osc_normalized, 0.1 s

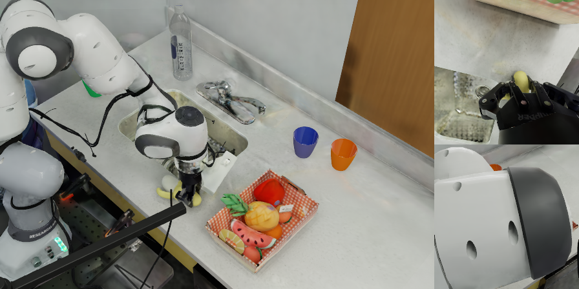R 356 -222 22, 0 0 -100, -97 -23 0, 35. Camera -265 -872 1288, 49 44 -75, 67 -74 0

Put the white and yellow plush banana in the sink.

[0.000, 0.000, 0.000, 0.000, 0.000, 0.000, 1.00]
